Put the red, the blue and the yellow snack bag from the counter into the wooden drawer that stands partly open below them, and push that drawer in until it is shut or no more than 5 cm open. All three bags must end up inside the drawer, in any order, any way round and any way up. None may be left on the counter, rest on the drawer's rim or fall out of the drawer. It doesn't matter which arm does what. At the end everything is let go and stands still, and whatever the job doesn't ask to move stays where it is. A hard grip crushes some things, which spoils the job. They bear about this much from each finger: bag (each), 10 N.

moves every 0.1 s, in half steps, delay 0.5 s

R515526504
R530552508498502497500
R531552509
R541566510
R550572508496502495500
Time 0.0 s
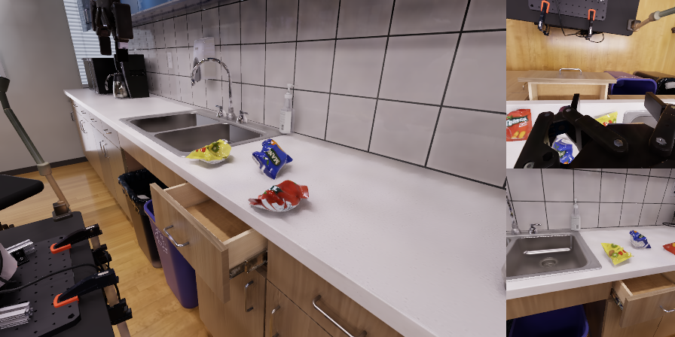C522 R429504405488599508431486571087e348439321

R557580508495502494500
R562586507495502494500
R564588506495502494500
R565590505495502494500
R550564501496500495500
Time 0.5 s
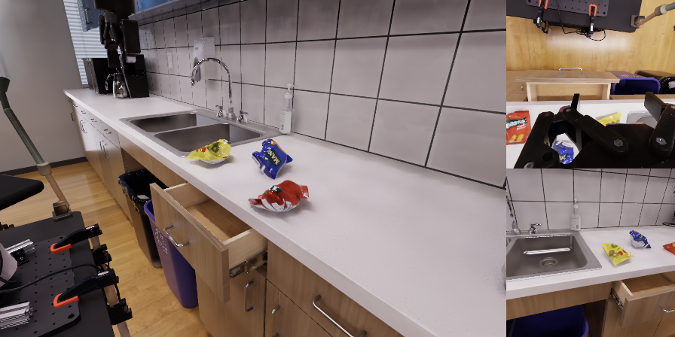C522 R432512407489599508432487572087e351437323

R551564503496500495500
R554566503495500494500
R560578504495500494500
R547562500495500494500
R548568502496500495500
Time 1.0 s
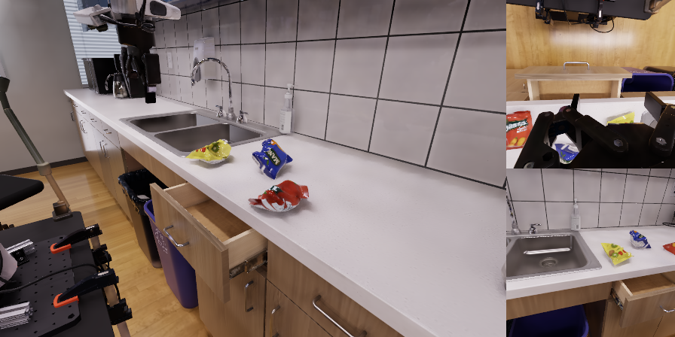C522 R441528410491599506434490574087e358434330

R550572504495500494500
R554582503495500494500
R544564500496500495500
R542570500496500495500
R543574501495500494500
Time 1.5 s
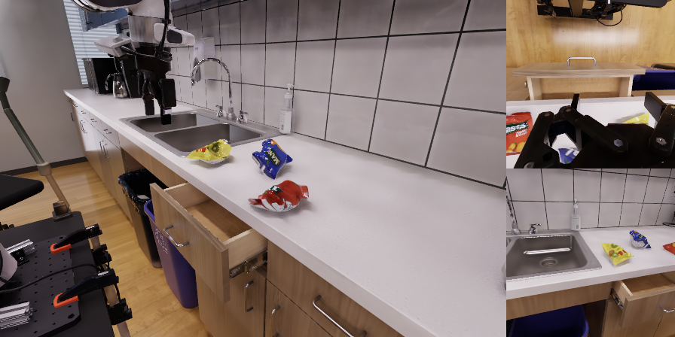C522 R447540411493600505435492575087e366432337

R546584502495500494500
R539568499495500494500
R536574499495502494500
R537578500495502494500
R538588502495504494500
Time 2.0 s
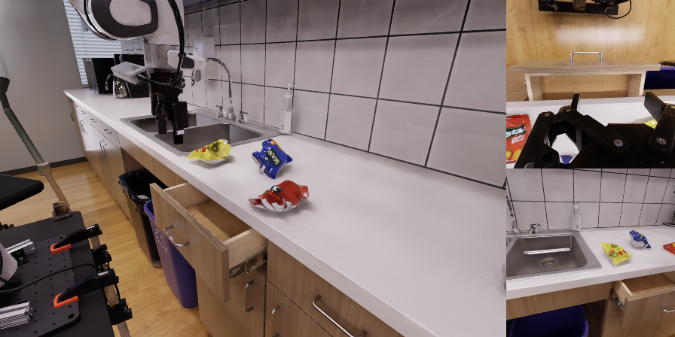C522 R453552413495600503435494576087e374432345

R532568499496504495500
R529574499496502495500
R530578501496502495500
R531588502498502494500
R527570503
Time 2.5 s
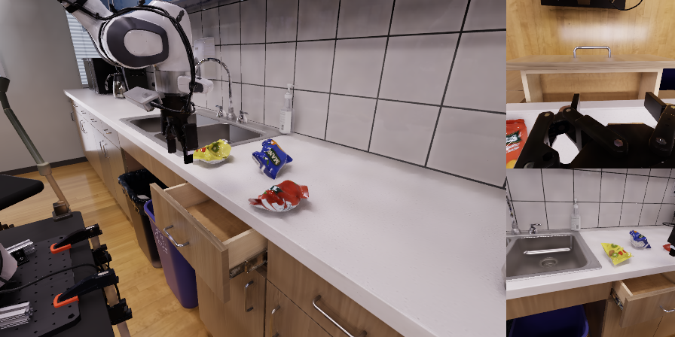C522 R458566414498600502436497576087e384433352

R526576501
R526580501
R527582503
R525592504
R525598504
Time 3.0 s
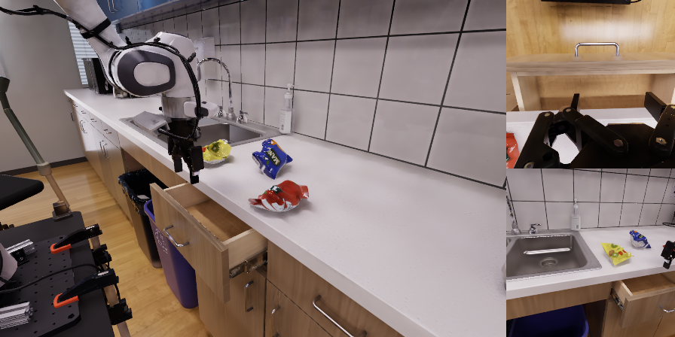C522 R460580414499600501436499577087e393436361

R524592505
R522584506
R509556499
R496532488
R469516468
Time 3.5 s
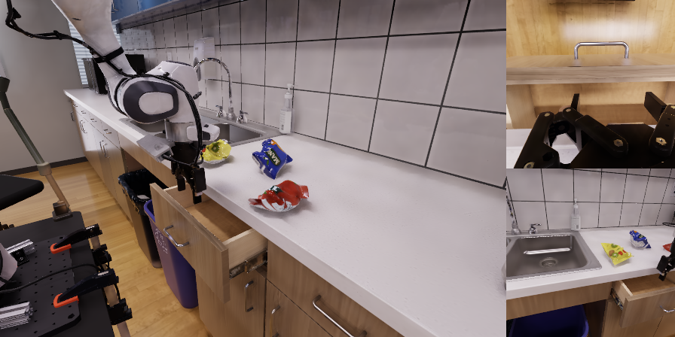C522 R461595413499600500436499577087e403441368

R443512448
R421508431
R404504419
R418496431
R422492433
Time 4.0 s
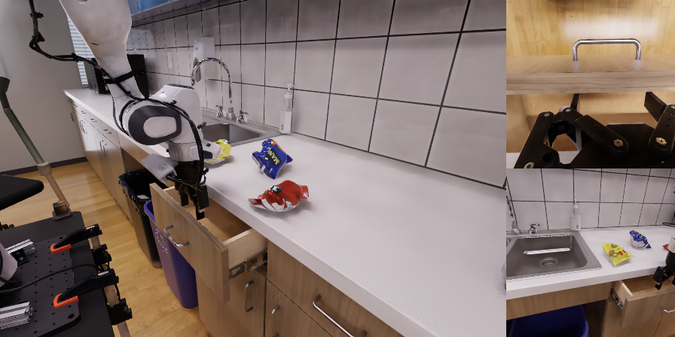C522 R462604413501600501436500577087e409446374

R429488440
R440488447
R445488451
R451488456
R456488460
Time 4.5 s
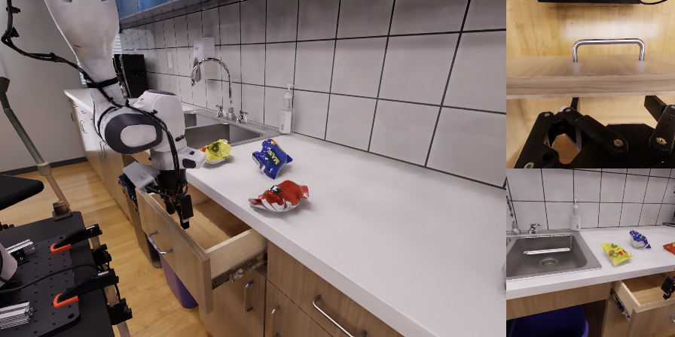C522 R451607404500600500437500578087e407444372

R463488465
R470488472
R474488474
R475488476
R475488476
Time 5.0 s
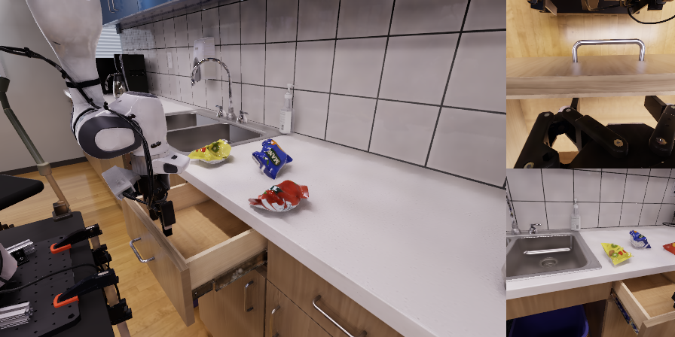C522 R443607398500600500437500578087e405442370

R474488474
R475490476
R480490480
R484490482
R487490485
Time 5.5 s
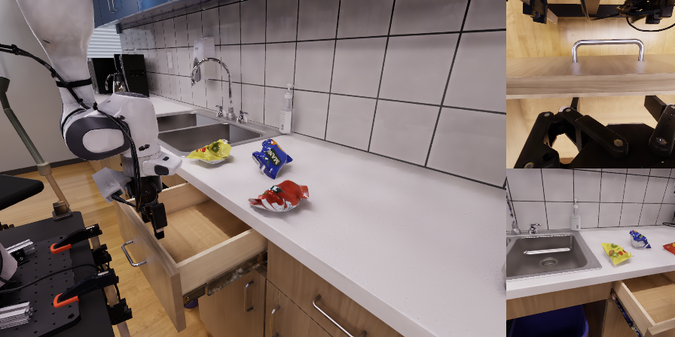C522 R439606395500600500437500578087e403441368

R491490487
R491490487
R491492487
R493494490
R495496494
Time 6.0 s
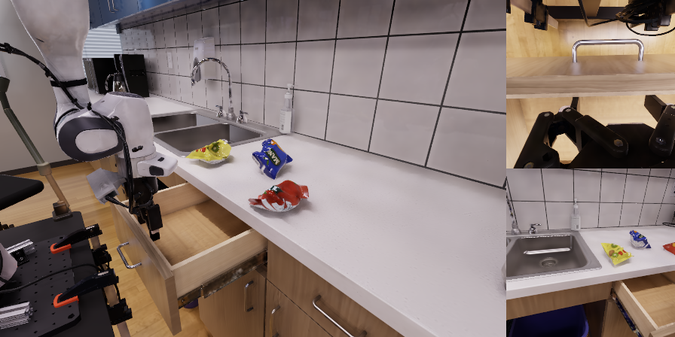C522 R438606394500600500437500578087e402440367

hold
hold
hold
R502502503
R502502503
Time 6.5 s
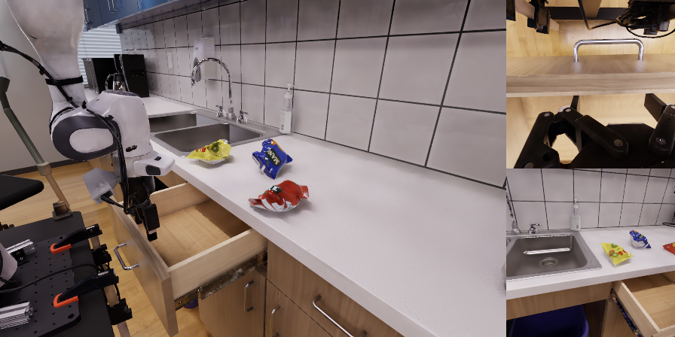C522 R436605392500600500437500577087e401440366

R502502503
R502502503
R502502503
R502502503
R502502503
R507492507
R513482511
R513458511
R514434509
R524398505
R531370502503502500500
R553352499511500505500
R570344494517500510500
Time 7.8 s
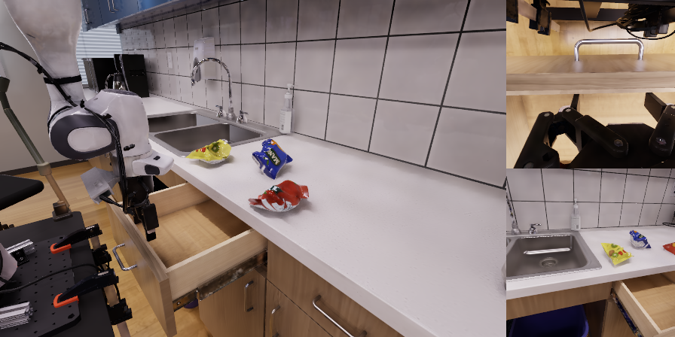C522 R436604392500600500436500577087e398438363

R595356491522500514490
R611374489526500516490
R613408490523500515492
R611436489519500516500
R607458487513500515500
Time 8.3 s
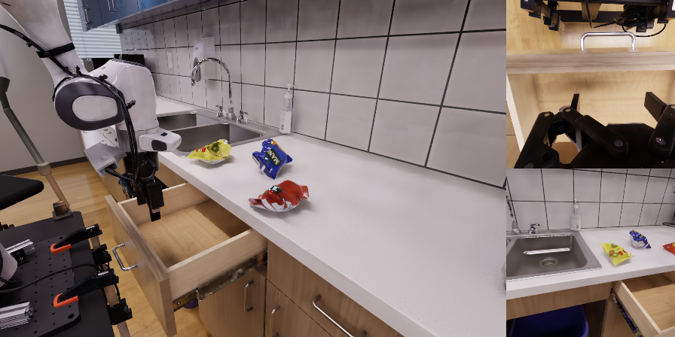C522 R443585392496600502437496577087e386433352

R585480491508500511500
R589488490507500513500
R593490489508500514500
R604486487509500516500
R593490485505502511500
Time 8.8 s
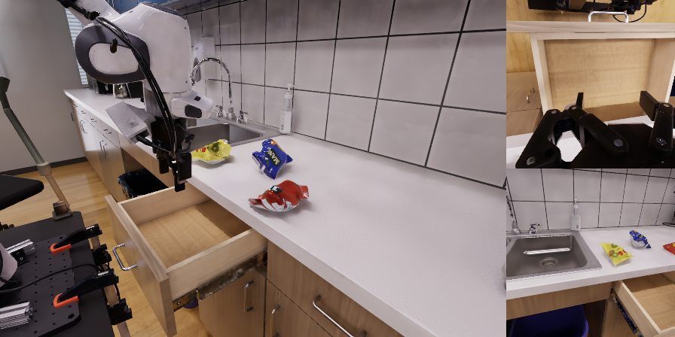C522 R460566390488598518437478575077e380432343

R597490484505502511500
R598488486507502513500
R607484484509500513500
R594488484505500511500
R598492481507500513500
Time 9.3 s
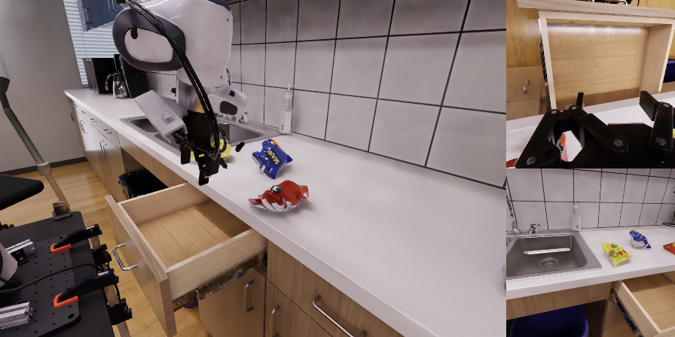C522 R474561389481595526439468572077e390433348

R600492482507500513500
R609488480508502514500
R595494481504502512500
R599502480504500512500
R605508481507500513500
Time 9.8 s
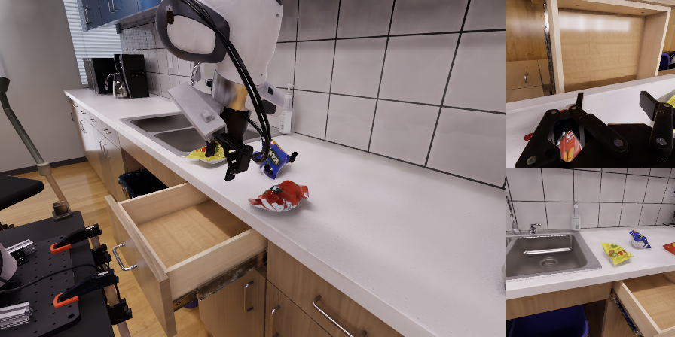C522 R487557387475591533440459569077e401437352

R614510480508500514500
R598512479504500512500
R599522480504500512500
R595528485505500514500
R594528486505500514500
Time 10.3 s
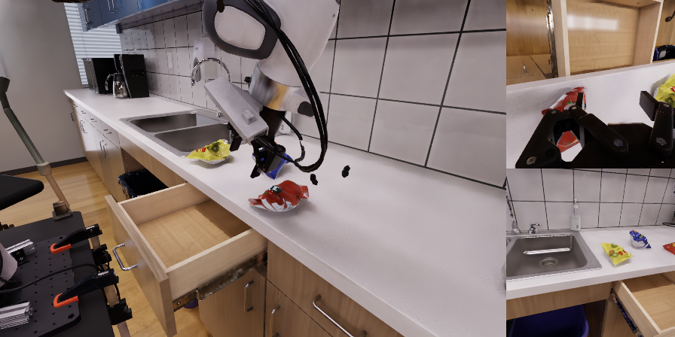C522 R501554386469586540443450565077e414444356

R587530484504500512500
R577532484501500509500
R565528488500500507500
R555524490497500507500
R546520492497500507500
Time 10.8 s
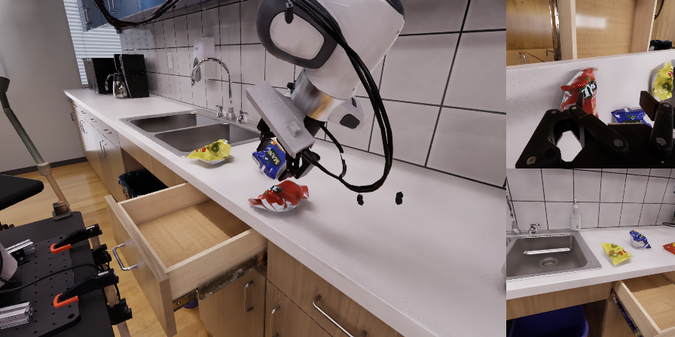C522 R515554384464581546447441561077e429455357

R540518491497500507500
R537518490496502505500
R536518489496502505500
R535518490495504506500
R529516492495504506500
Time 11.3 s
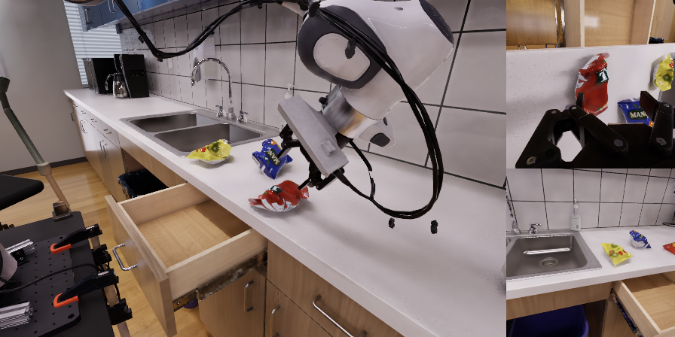C522 R524558383461577549448437558077e439466355

R524516492495504506500
R518512494492504506500
R515510494492504506500
R514508495492504506500
R513508493492506506500
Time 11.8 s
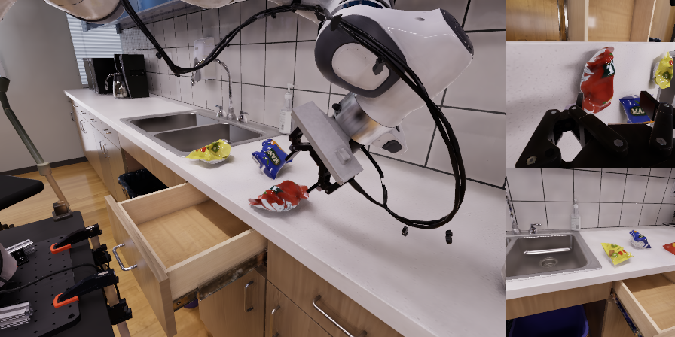C522 R528559382459576551448435555077e443471353

R510510493492504503500
R507508493494504502500
R504504495
R501500494
R499500496
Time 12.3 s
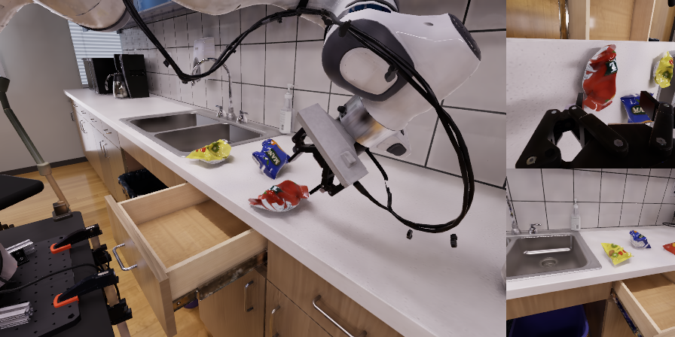C522 R529560382458575551449434556077e444474353

R498500497
R495500496
R495500496
R496500498
R496500498
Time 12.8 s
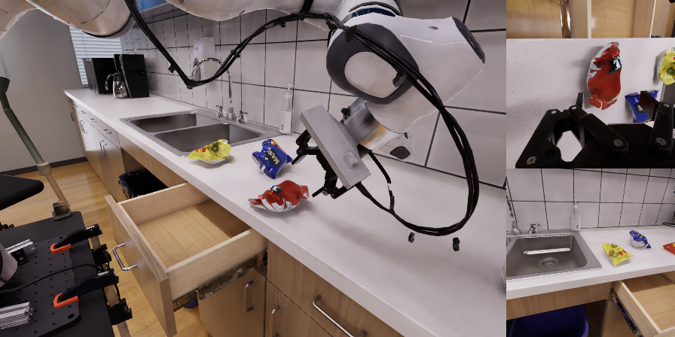C522 R531561382459576550451435558077e445476353

hold
hold
hold
R491518514500498500500
R484538529
R475554540500496500500
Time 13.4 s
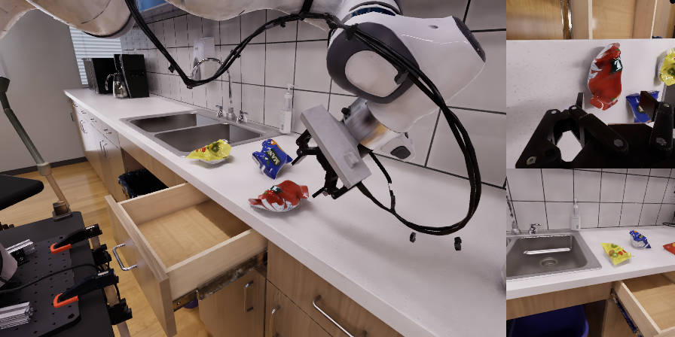C522 R531561381458576549451435559077e445476353

R474566546
R474568543
R477564536
R478554528
R482544523503500493500
R487534519503500493500
R488526518504500495500
R493516515504502495500
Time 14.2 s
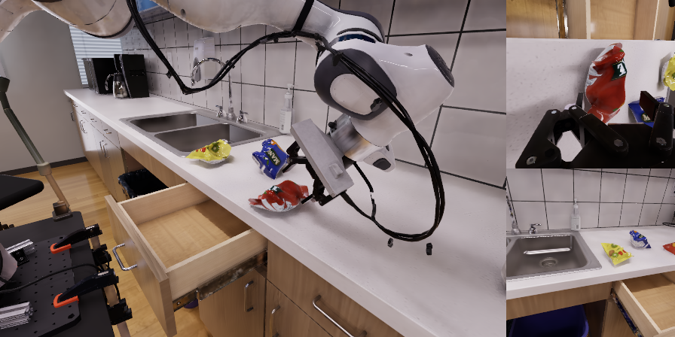C522 R526570388456576548451435558077e445476357

R497510510504502495500
R500506507504502495500
R500504507504502495500
R500506510504502495480
R498508511504502495480
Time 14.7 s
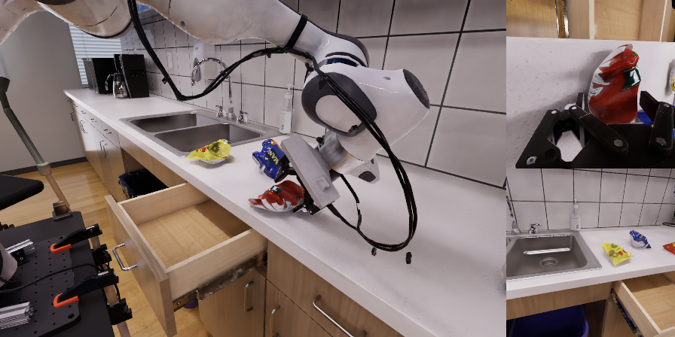C522 R522577391455576547451435558077e444476359

R498506511504502495482
R499502508504502495492
R499486508504502495500
R497472507
R491446509501502494500
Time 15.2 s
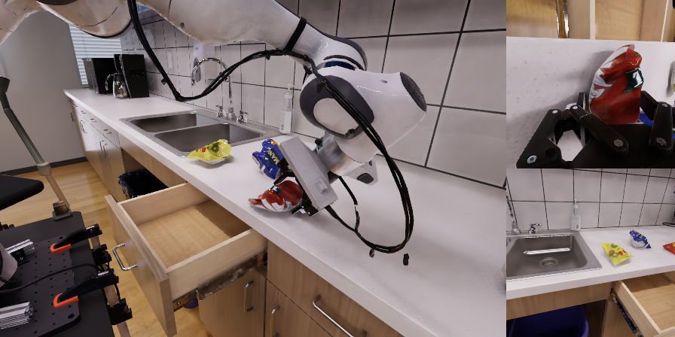C522 R522578392455576547451435558066e444476359

R487424509497502492500
R474412509485504483500
R462408505472504476500
R447410506463506470500
R433412509462506468500
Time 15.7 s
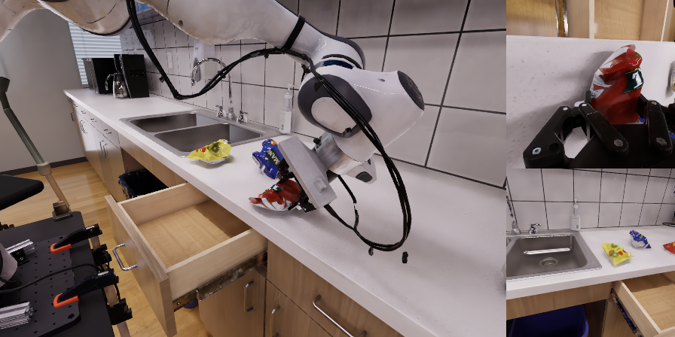C522 R522576392456577547450436558058e442472360

R440438506474506477500
R452466498485506486500
R469492488494506495500
R486508481496506498500
R494512482
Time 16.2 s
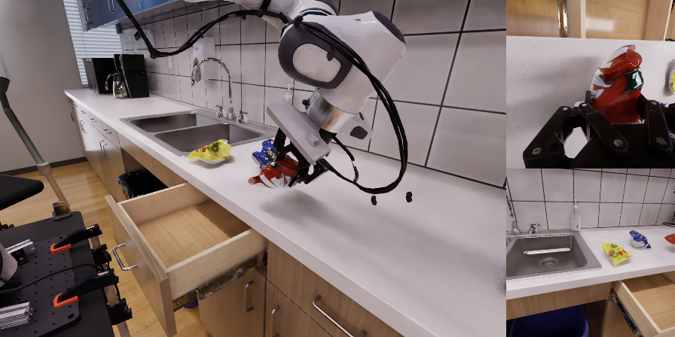C522 R520560394468588535441453566058e432460362

R499508488
R499502496
R500496500
R500494503
R500494503
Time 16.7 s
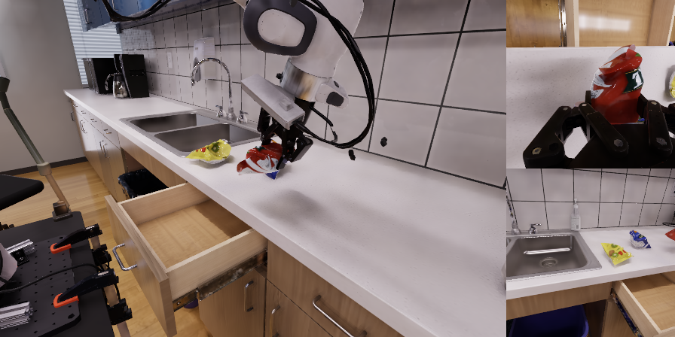C522 R514556395473592530440460569058e421450363

hold
hold
hold
hold
R471504494495500496500
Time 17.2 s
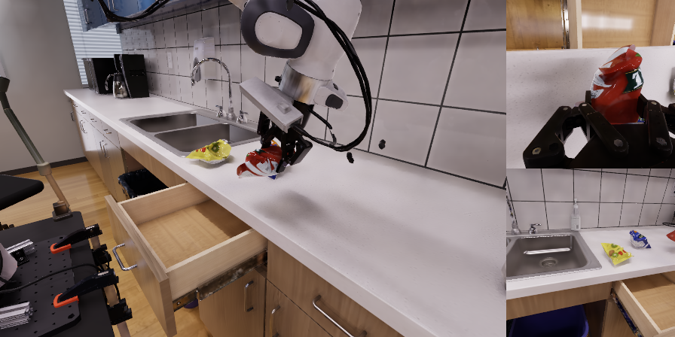C522 R514556394474592529441461570058e421449363

R443506489491500491500
R440504492491500491500
R421500493491500491500
R411498490490500490500
R399500487488502487500
R420496489493502490500
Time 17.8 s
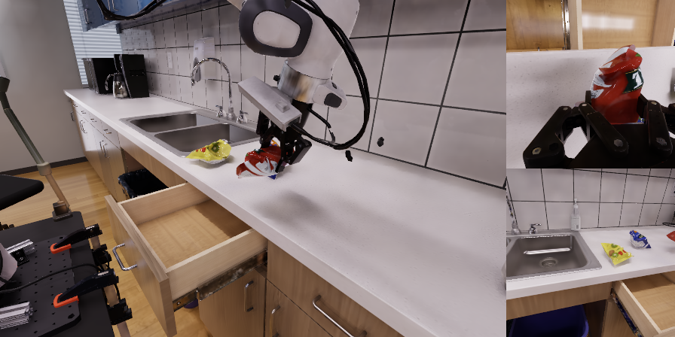C522 R512557393476593527440464572058e418447362

R416496489493502490500
R412496484490502490500
R404500480488502487500
R425498488492502489500
R421504490492502489500
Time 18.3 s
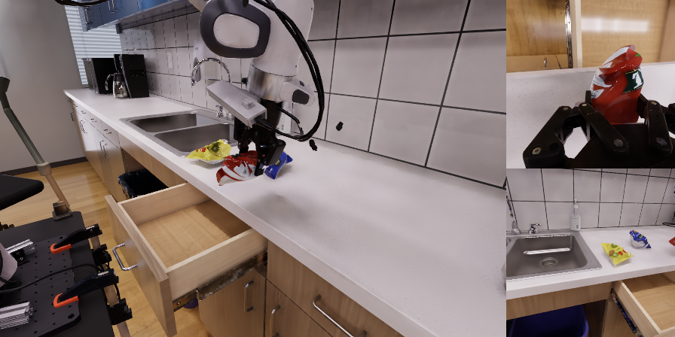C522 R499558392482596519438474574058e406440359

R419510487492502489500
R411520486488502487500
R431514490492502489500
R444530494492502489500
R455548493489502488500
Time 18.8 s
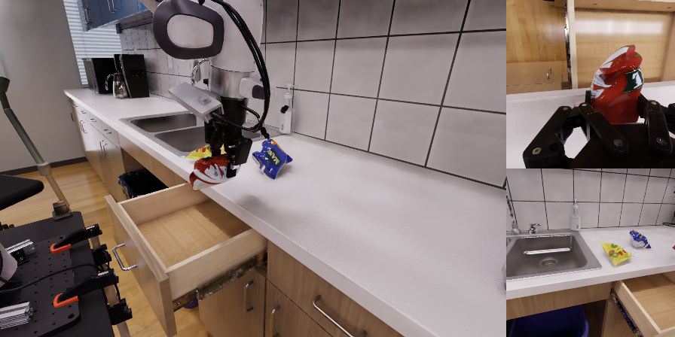C522 R485559389488599512437483576058e394435352

R459568490486502488500
R468584493489502491500
R482594496494502495500
R499600496
R509578496
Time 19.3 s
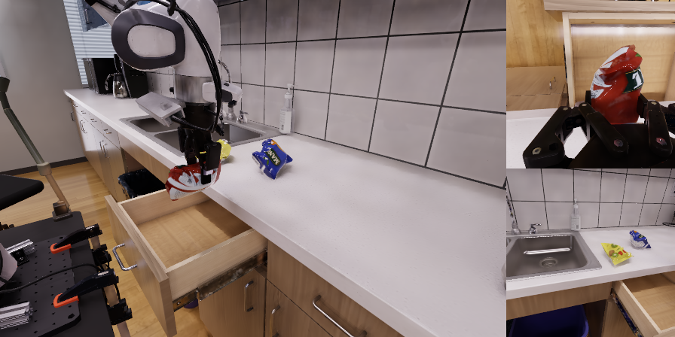C522 R472565387496600505436494577058e386433347

R514582499
R515588504
R515584504
R514590502
R516588501
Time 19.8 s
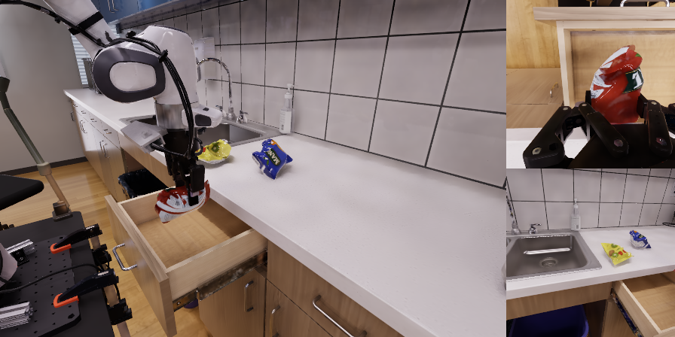C522 R466580386501600500436500577058e390434351

R517578500
R522570499
R524560500
R524552500
R523546501
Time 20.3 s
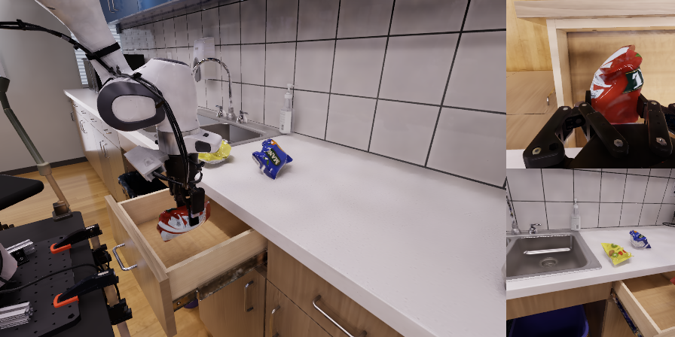C522 R465593387501600500437500577058e399437360

R523536501
R520532500
R520532500
R518532502
R518532502
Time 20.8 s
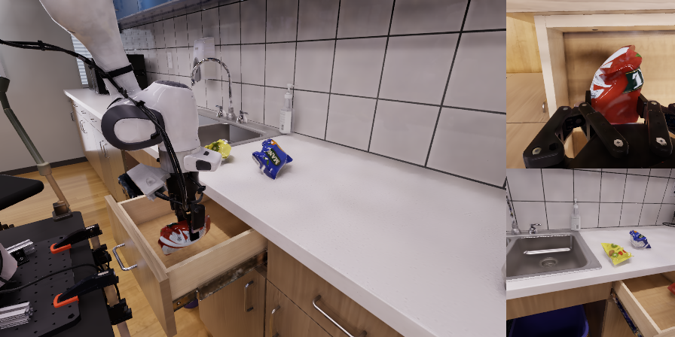C522 R465601386501600499436501577058e406442366

R518528502
R518524502
R518520502
R518518502
R517514500501500502530
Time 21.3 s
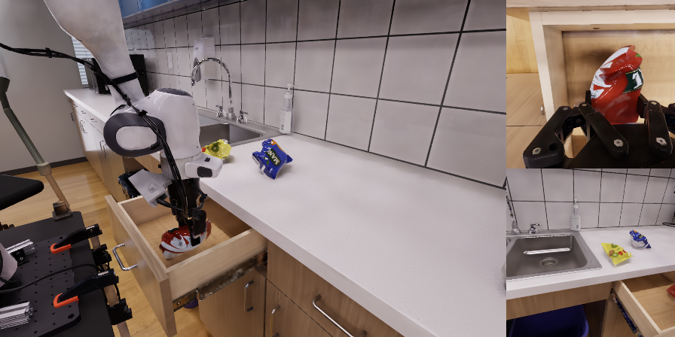C522 R465604386501600499436501577058e409444368

R512510499501500502530
R506504501501500502528
R498498501500500500519
R496496501500500500510
R496494501
